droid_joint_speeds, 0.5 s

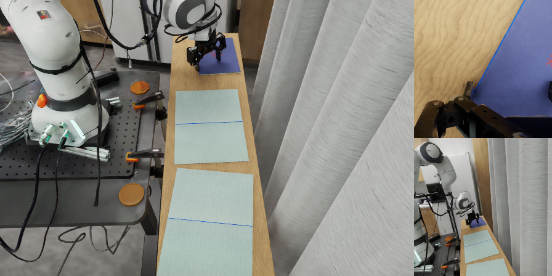R joints 35 23 0 -145 -11 174 105, 372 285 26, 8 4 -100, 85 52 9, 87. Camera 340 -615 748, 2 62 -79, 100 -3 0

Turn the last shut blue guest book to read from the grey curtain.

[-0.14, 0.02, 0.08, 0.04, -0.02, -0.02, -0.17, 0.01]
